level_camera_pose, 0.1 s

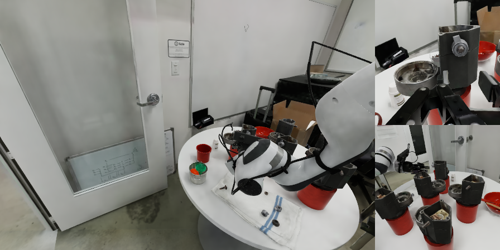R 303 421 628, 33 14 93, 93 10 -35, 40. Camera 607, 1 46 89, 100 -2 0
R576605407533514593593510465040

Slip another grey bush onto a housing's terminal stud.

R577611397536528589591513459040
